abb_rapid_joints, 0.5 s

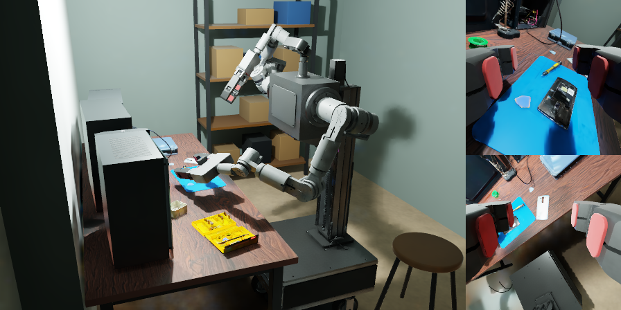R joints 141 30 -36 -116 -18 -124 -80, 182 -510 340, 57 -2 -82, -52 -78 -35, 106. L joints -106 -98 142 -87 -44 34 15, 491 -214 92, 27 -93 -25, -89 -34 30, 106. Camera 935 1680 852, -32 -88 -34, -94 34 0
T_ROB_R: MoveAbsJ [141.2,30.3,-35.9,-115.6,-18.5,-123.6,-79.6], vmax, fine, tool0;
T_ROB_R: g_MoveTo 106.0;
T_ROB_L: MoveAbsJ [-106.3,-97.9,141.7,-86.8,-44.2,34.2,15.3], vmax, fine, tool0;
T_ROB_L: g_MoveTo 106.0;

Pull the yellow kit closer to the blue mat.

T_ROB_L: MoveAbsJ [-107.1,-97.7,141.8,-87.1,-44.1,35.0,14.8], vmax, fine, tool0;
